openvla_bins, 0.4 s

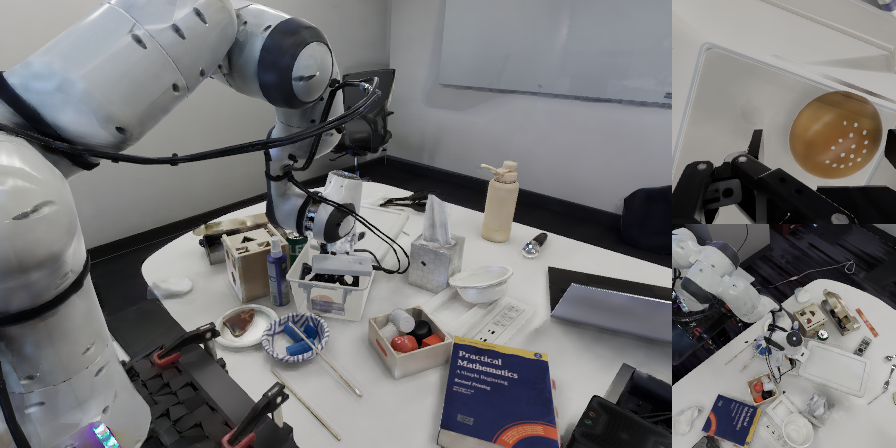R -26 199 1032, -14 89 43, -99 -8 -15, 88. Camera 649, -2 -90 -44

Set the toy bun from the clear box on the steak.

142 124 128 131 137 109 254
